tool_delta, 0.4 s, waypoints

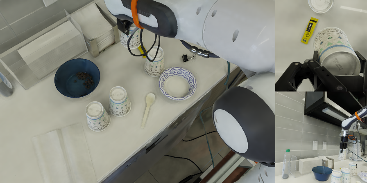R -16 669 591, -6 99 8, -66 2 -75, 66. Camera 882, 0 89 45, 100 0 0

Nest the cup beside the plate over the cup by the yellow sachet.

R568483485497507498499
